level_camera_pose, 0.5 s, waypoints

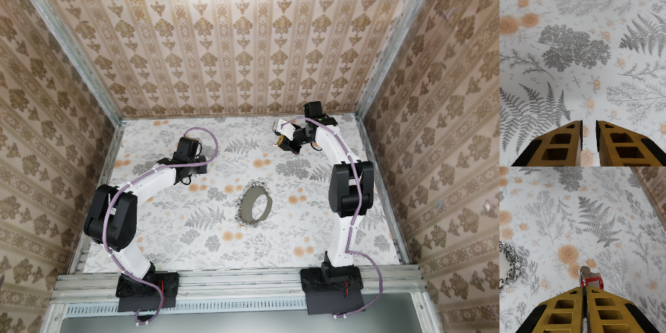R 107 821 618, -63 72 28, 27 -13 95, 2. L -204 876 565, 12 78 61, 99 -13 -4, 12. Camera 973, -1 85 53, 100 1 0
R527705404437572528527487595002 L449719391512578561599487496012

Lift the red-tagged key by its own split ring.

R534698406437563545520457588000 L466720386508589545599490501011
